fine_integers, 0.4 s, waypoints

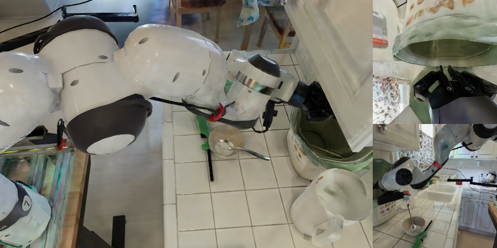R 886 159 234, 88 -37 -29, 39 92 1, 24. Camera 416 -238 834, 6 56 -83, 99 -11 0
88598,15894,23445,3794,18387,-2652,2434

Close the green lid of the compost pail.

84374,19809,32184,3308,16709,-2917,1799
